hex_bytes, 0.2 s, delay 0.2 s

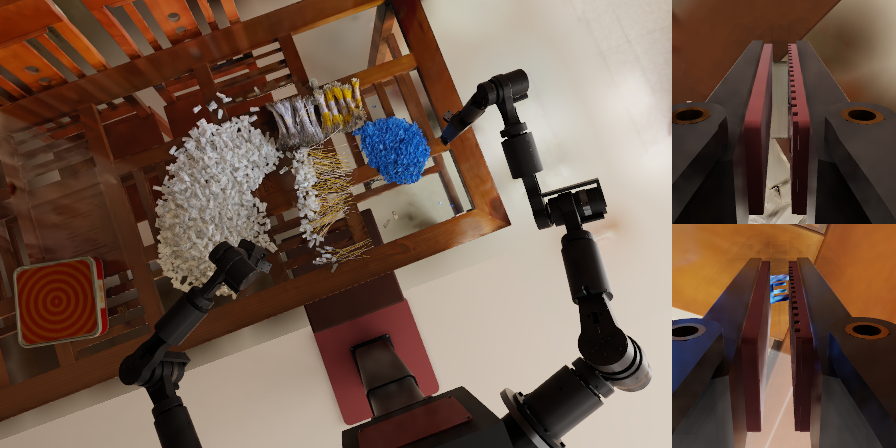R 352 1360 415, 0 100 0, 77 1 64, 7. L -213 1359 26, 12 99 -5, -39 0 -92, 6. Camera 1375, 0 99 11, 100 0 0

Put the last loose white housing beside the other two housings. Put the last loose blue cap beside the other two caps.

7E47FC76E7F87FF7FDFFF8378167BC800800800FFF
